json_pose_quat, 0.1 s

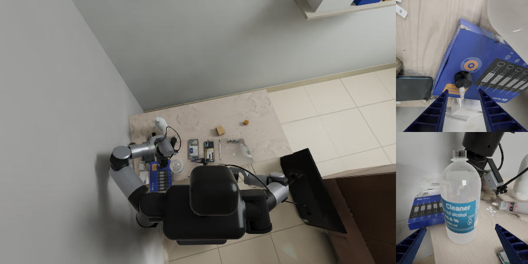R 210 62 124, 21 97 -13, 98 -21 0, 103. L 252 284 66, -25 24 -94, -86 -49 11, 48. Camera 65 31 1279, 33 -2 -94, -2 -100 1
{"right": {"position": [0.210, 0.062, 0.124], "rotation": [0.413, -0.585, -0.474, -0.512], "gripper": 0.103}, "left": {"position": [0.252, 0.284, 0.066], "rotation": [0.039, -0.846, 0.503, 0.171], "gripper": 0.048}}

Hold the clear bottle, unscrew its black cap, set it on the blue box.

{"left": {"position": [0.254, 0.282, 0.079], "rotation": [0.039, -0.846, 0.504, 0.170]}}
